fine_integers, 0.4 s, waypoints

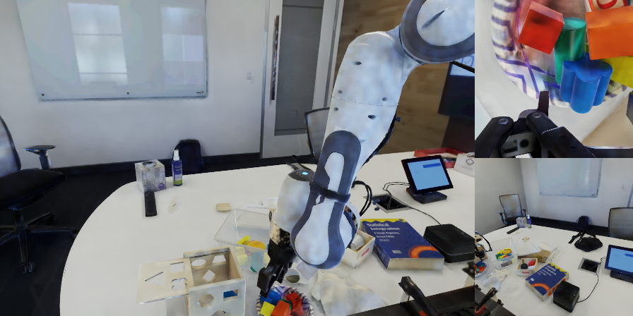R 377 342 82, 10 11 -99, -54 84 3, 66. Camera -152 610 667, 89 -28 -35, -29 -96 2
37728,34195,8229,-8448,28875,1126,6590

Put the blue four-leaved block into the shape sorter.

38424,34806,4793,-8225,28886,1167,6516
